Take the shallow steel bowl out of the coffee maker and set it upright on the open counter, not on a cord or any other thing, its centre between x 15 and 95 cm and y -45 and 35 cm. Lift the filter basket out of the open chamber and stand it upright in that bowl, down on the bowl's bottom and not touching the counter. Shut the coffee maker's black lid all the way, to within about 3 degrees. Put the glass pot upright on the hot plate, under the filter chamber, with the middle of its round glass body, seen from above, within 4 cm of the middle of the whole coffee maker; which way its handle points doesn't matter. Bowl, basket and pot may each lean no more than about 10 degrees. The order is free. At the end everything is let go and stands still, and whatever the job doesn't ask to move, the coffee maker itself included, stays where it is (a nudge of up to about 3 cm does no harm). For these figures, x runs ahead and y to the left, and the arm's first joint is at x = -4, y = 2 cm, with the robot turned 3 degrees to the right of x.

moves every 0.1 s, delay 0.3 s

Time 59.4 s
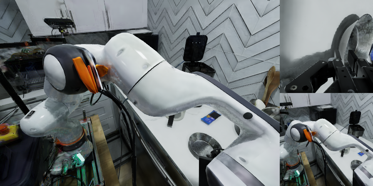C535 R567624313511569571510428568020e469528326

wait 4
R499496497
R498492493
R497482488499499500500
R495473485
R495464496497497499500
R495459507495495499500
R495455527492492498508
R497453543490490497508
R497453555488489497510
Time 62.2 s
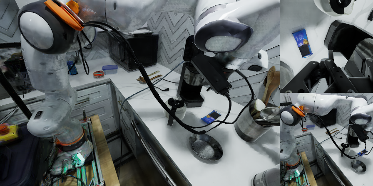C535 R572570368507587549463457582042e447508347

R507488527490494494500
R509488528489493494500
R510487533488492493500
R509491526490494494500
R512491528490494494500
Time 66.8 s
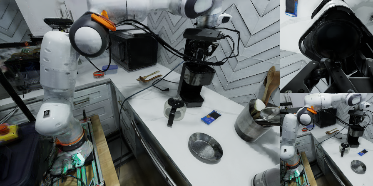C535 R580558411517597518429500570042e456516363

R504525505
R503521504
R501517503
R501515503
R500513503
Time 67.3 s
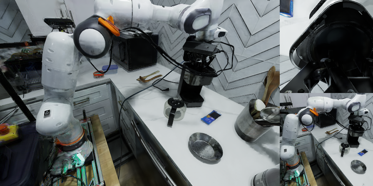C535 R583571414517597517429500571042e457517364

R500512502
R500512502
R500509502
R499509502
R499508502
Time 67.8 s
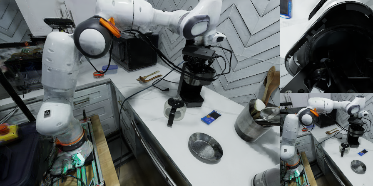C535 R583575414517597517429500571042e457517364

R499507503
R499505503
R499503503
R499502502
R499502502
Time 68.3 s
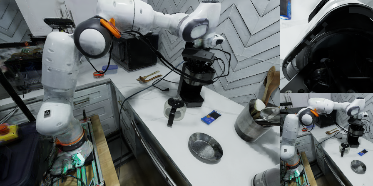C535 R583578414517597517430500571042e457517364

R498501501
R498500500
R497498498
R498498497
R499498498
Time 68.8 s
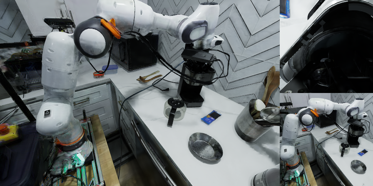C535 R583579415518597518429500571042e457517364

hold
hold
hold
hold
hold
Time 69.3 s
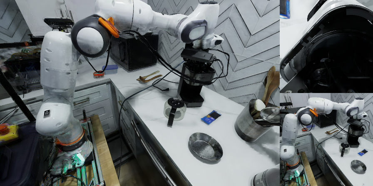C535 R582578414518597518430500571042e456516364

hold
R501501500500500500540
R501501500500500500540
R501501500500500500540
R501501500500500500533
R501501500500500500524
R501501500500500500518
R501501500500500500518
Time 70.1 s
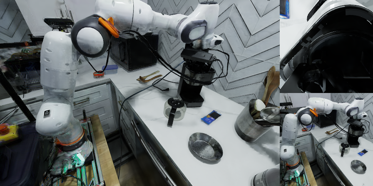C535 R582578414518597518430500571067e456516364

R501501500500500500518
R501501500500500500518
R501501500500500500518
R501501500500500500518
R501501500500500500518
R501501500500500500518
R501501500500500500518
R501500500500500500518
R501500500500500500518
R501498500500500500518
R501496501500500500518
R502490501500500500518
R502484502500500500518
R503475502500500500518
R503468503500500501518
R502461502500500501518
R502457502500500501518
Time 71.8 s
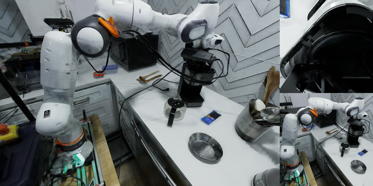C535 R583576415519596519430500571070e456516364

R502451502499500501518
R501446502499501501518
R501453501499501501518
R502461501499502501518
R503476501500502501518
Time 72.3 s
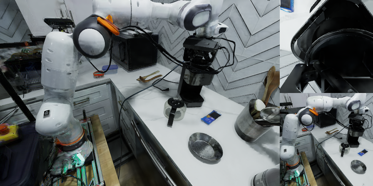C535 R583564415519596519428500570070e457517364

R503487501500502501518
R502493502500502502518
R500495502500502502518
R498494502500502502518
R497493502500502501518
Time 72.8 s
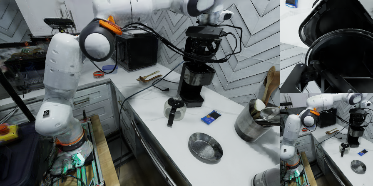C535 R584554415519596519428501570070e460520365

R497493502500502501518
R498495501500501501518
R499498500499501500518
R501501499499500500518
R501502499499500500518
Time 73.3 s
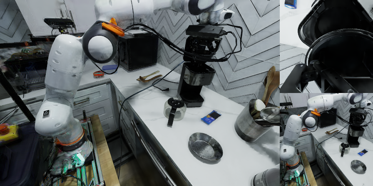C535 R583552415518597519429500571070e462521365

R500502500500500500518
R500501500500500500518
R499500500500500500517
R499499500500500500518
R499499500500500500518
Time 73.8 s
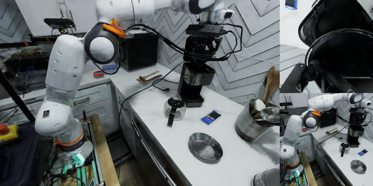C535 R584552415518597518430500571070e463522365

R498498494500501500518
R497498488500503500518
R495496474500506500518
R491495461500509500518
R489495461500509500518
R486497457500510500518
R484500455500511499518
R483503451500513499518
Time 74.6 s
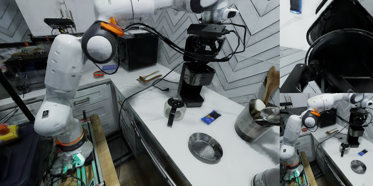C535 R584551409519597517434500575070e461520363

R483504463501510500518
R482507462501510500518
R482510460501511500518
R483513456501513500518
R482517452501514499518
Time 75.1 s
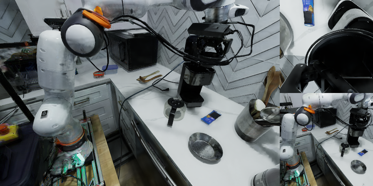C535 R582550392521597513445500584070e454513358

R481519451501515499517
R480521453501514499517
R480525456501514499517
R480528457501515499518
R481530458501515499517
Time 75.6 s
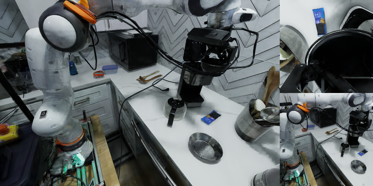C535 R581554378523597510459500591070e447509354

R481533460501515499518
R481535461501515499518
R482537462501514499518
R483529471501511499518
R483529472501511499517
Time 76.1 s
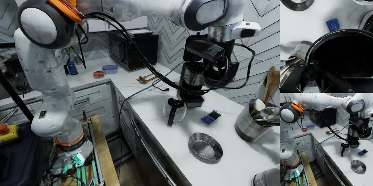C535 R578563362524597505477501597070e442506351

R484530471501512499517
R483534467501513499518
R484528472501511499518
R484529471501511498517
R484530470501512498517
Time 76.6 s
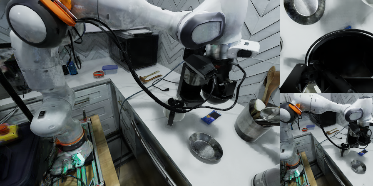C535 R576576350524597501494501600070e439505349

R483534467501513498518
R484528473501511499518
R484527474501511499518
R486524476500510499518
R488523477500509498517
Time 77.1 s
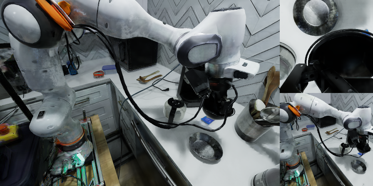C535 R574586340525597498507501600070e439505347

R489522479500508498517
R490520482501507499518
R491517485501506499517
R492515487500505499517
R493513488500505499517
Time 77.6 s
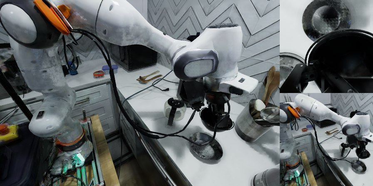C535 R572593333524597495518501598070e439505346

R493513489500504499517
R493512488500504499518
R493512488500504499518
R493511489500504499517
R493509492500503498517
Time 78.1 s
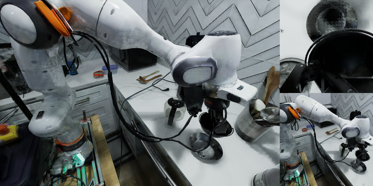C535 R571597330524597494523500597070e440505346

R494507494500502498517
R494506495500501499518
R493505495500501499518
R493505495500501499517
R494504496500501499517
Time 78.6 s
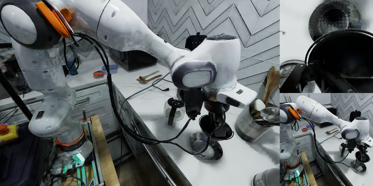C535 R571599328524597493525500597070e440505346

R494502498501500499517
R495499500501500500517
R496497502501500500517
R498496503501500500517
R499497503500500500517
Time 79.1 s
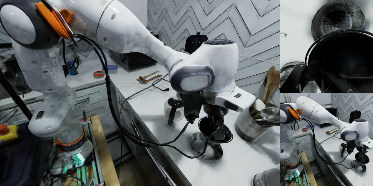C535 R570601326525597493526501596070e440505346

R499499502500500500517
R499501501500500501517
R500501500500500501517
R500501499500500501518
R500501499500500500518
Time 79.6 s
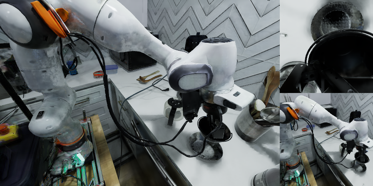C535 R569600327525597493526500597070e439504346

R500506500500500500517
R501512500500500500517
R501525501500500500518
R503534501500500500517
R505533501500500499517
R507533501500500499517
R507529501501500499517
R507525502501500498517
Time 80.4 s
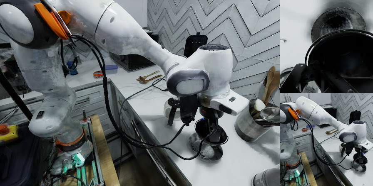C535 R567606327524597493526501597070e440505346

R507520502501500498517
R507517503501500498517
R507515503502500498518
R507514503502500498517
R507513503502500498518
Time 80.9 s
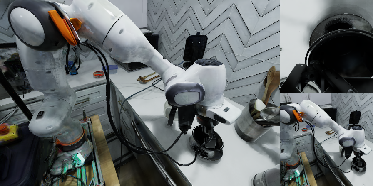C535 R567615326523597492526502597070e444506347

R507512502501499499517
R507511502501499499517
R507511502501499499517
R507509502501499498517
R507507502501499498517
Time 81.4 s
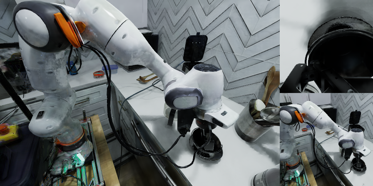C535 R567619326523597492527501596070e445507347

R507505503502499498517
R507504503502499498518
R507503502502499498518
R506504502501499499518
R505504501501499499517
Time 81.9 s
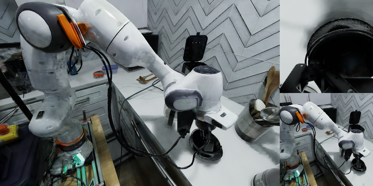C535 R568620327524597492527501596070e446508347

R504503499500499499517
R503501498500499500517
R502500498500499500517
R502498499500499500517
R502498500500500500517
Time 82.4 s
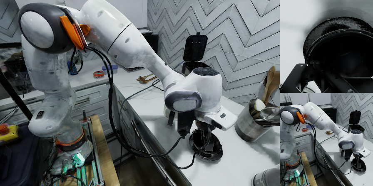C535 R569621327525597493527500596070e447508347

R502498501500500500517
R501498501500500500517
R501499500500500500517
R500500500500500500517
R500500500500500501517
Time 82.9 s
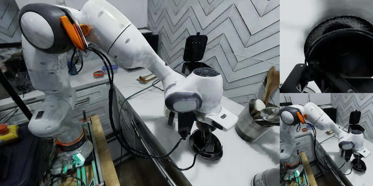C535 R569621327525597493526500597070e447508347

R500500500500500501517
R499500500500500501483
R499501500500500501483
R499501500500500501483
hold
R499500500500500501490
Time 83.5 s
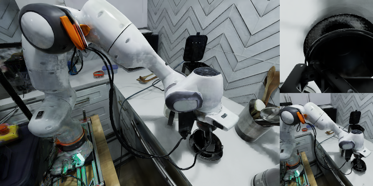C535 R570621327526596493526500597070e447508347

hold
hold
hold
hold
hold
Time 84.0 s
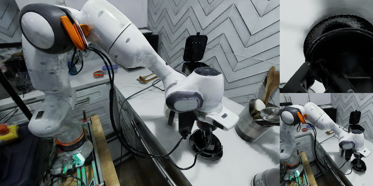C535 R569621327525597494526500597054e447508347

hold
R500492500
R500484500
R499467501500501500500
R497451501501502500500
R491448503503507501500
R486450504504511502500
R481465507506518503500
R479478509507522504500
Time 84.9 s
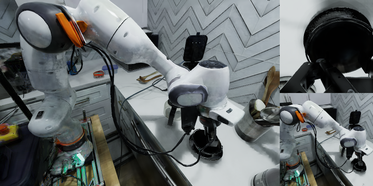C535 R571613328524597495526499597054e446507347

R478488512508525504500
R478493514509526505500
R478494516510527505500
R477493517511527505500
R477492517511527504500
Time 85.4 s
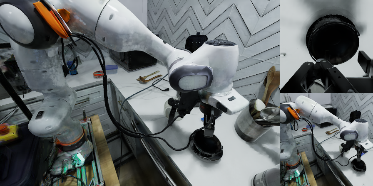C535 R565602330519598499546493589054e439504346

R477491517511527504500
R475492518511528504500
R474493518511528505500
R472494518511528505500
R472494518511528505500
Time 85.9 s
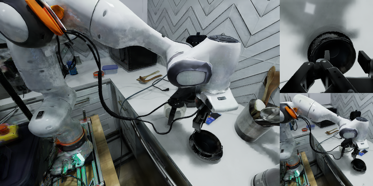C535 R559600336513599507573486566054e436503345

R471494518511528505500
R471494518511528505500
R471495518511528505500
R471495518511528505500
R470495517512528505500
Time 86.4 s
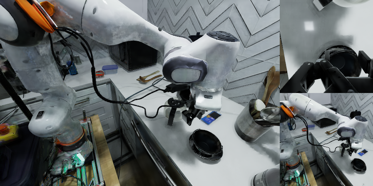C535 R553598341510598517591484538054e431502345

R470495517512528505500
R470495517512528505505
R470495516511528505505
R470495515511528505500
R472495514510526505500
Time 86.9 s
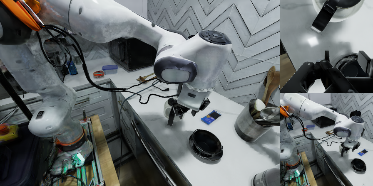C535 R548596347510596526599487509055e426501344

R476497512508522504500
R479498510506519503500
R482499508506517502500
R484500507505516502500
R485500506505516501500
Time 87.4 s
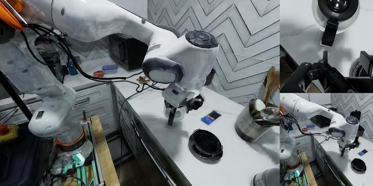C535 R541594352512593534598494480060e418499342

R486500506504515501500
R486501506504514501500
R488501504503511500500
R490502502502509500500
R492502500501507500500
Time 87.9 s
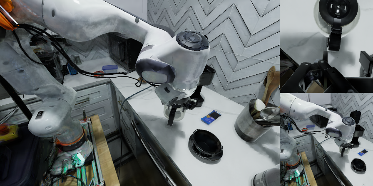C535 R537593354515591538594499466060e414499342

R494502500500506499500
R494503500500505499500
R494503500500505499500
R494502500500504500500
R495501500500503500500
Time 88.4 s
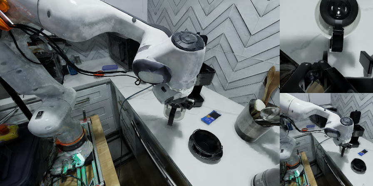C535 R537593355516591539592500462060e411499342

R498500500
hold
hold
hold
hold
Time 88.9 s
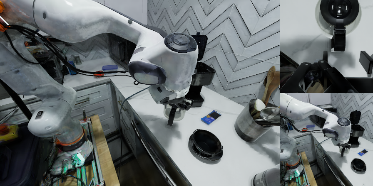C535 R535593355518591538591500458060e409499342

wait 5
R503506502
R504512505
R507524511
R508533515
R507532516
R506531516
R506526514
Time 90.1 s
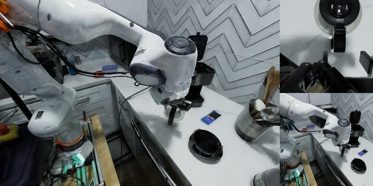C535 R536596356518591537591500458060e411499342

R505522512
R504517510502498498500
R503514509502498498500
R503512508502498498500
R502510508
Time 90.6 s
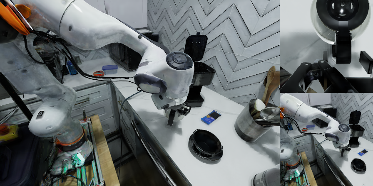C535 R538608361517591537590501457060e418499344

R502510507
R502509507
R501508507
R501508507
R501506506
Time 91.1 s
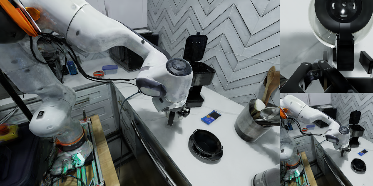C535 R539611362517591537590501457060e421500345

R500504505
R500502504
R500501503
R500501503
R500501503
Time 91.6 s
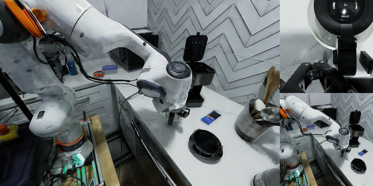C535 R539613363517591537590501457060e422500345

R499501502
hold
hold
hold
hold
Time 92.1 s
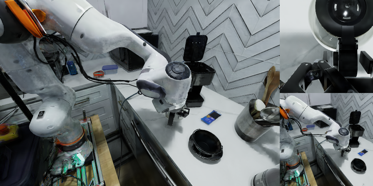C535 R539614364518591538591500458060e423500345

hold
hold
hold
hold
R500499501500500500460
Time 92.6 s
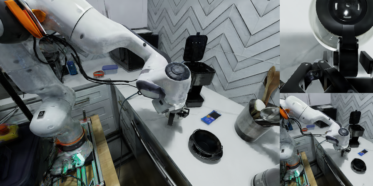C535 R539614364518591539591500458060e423500345

R500499501500500500460
R500499501500500500460
R500499500500500500460
R500499500500500500464
R500499500500500500474
R500499500500500500474
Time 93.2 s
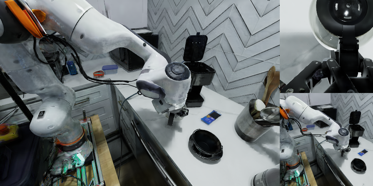C535 R539614364518591539591500459031e423500345

R500499500500500500474
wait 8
R500493500
R501488500
R508477497500498500490
R515468494500496500490
R528466488500493501490
R538469482500491501490
R539479481499491501490
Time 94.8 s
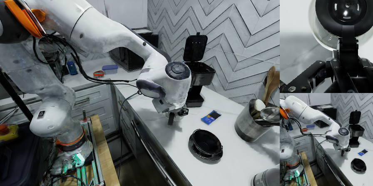C535 R540612364518590539591499459026e423500345

R545489480498489501490
R549496480498487502490
R552498481498486502490
R556499483498486502490
R559499486499485502490
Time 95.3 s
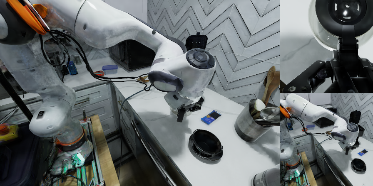C535 R550602360515590541595499468026e429501345

R556499490499485502490
R554499495500486501490
R548500498500488501490
R542501501501489501490
R536500502501491501490
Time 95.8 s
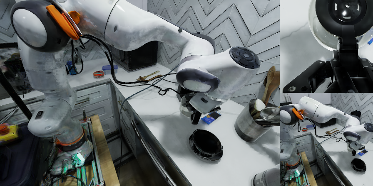C535 R567601355507591542599499486026e447509346

R530500502502492501490
R525499501502494501490
R521499502502495501490
R518499502502495501490
R517499503502495501490
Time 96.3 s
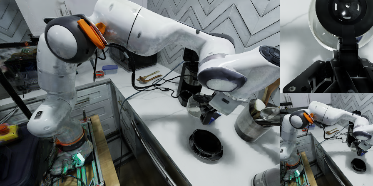C535 R577602356503591541600499496026e459516347

R516499503502496501490
R516500503502496501490
R513500502502497501490
R510500501502497501490
R507500500502498501490
